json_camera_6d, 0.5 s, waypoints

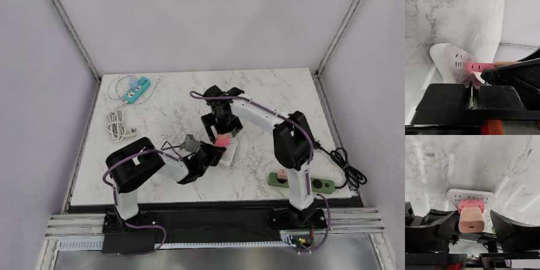R 83 7 999, -6 35 94, 93 -33 18, 84. L 81 59 1018, 37 -42 83, 33 -77 -54, 0. Camera 956, -3 -52 -86
{"right": {"position": [0.083, 0.007, 0.999], "rotation": [-0.373, -0.878, 0.301, 0.926, -0.331, 0.182], "gripper": 0.084}, "left": {"position": [0.081, 0.059, 1.018], "rotation": [-0.869, -0.474, 0.145, 0.330, -0.771, -0.544], "gripper": 0.000}}

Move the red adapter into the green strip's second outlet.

{"right": {"position": [0.079, 0.020, 1.017], "rotation": [-0.361, -0.891, 0.275, 0.929, -0.317, 0.191], "gripper": 0.085}, "left": {"position": [0.074, 0.077, 1.027], "rotation": [-0.849, -0.511, 0.134, 0.382, -0.769, -0.513], "gripper": 0.000}}
